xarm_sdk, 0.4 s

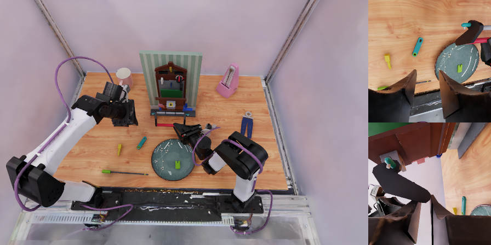R 320 -27 129, 87 49 -7, -9 1 -100, 13. L 290 162 201, 44 -25 -86, -3 -96 26, 38. Camera -120 -49 917, 50 -1 -86, 1 -100 2
right.set_servo_cartesian([319.6, -27.2, 129.0, -94.0, 3.2, -60.9])
right.set_gripper_position(130)
left.set_servo_cartesian([290.2, 162.1, 201.2, 163.0, -25.8, 6.0])
left.set_gripper_position(379)

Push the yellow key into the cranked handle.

right.set_servo_cartesian([319.6, -27.2, 128.9, -93.9, 3.2, -60.9])
right.set_gripper_position(0)
left.set_servo_cartesian([272.4, 229.9, 140.8, 176.2, -2.3, -0.8])
left.set_gripper_position(387)
